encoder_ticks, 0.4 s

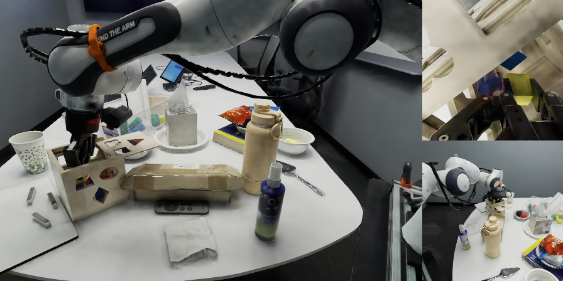R joints 25 65 -10 -52 23 122 -28, 757 313 90, 4 22 -98, -61 78 15, 27. Camera 189 568 450, 50 -75 -44, -82 -57 3
2328,2784,1938,1462,2310,3431,1729,27

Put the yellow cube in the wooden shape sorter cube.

2329,2790,1939,1463,2310,3436,1729,0
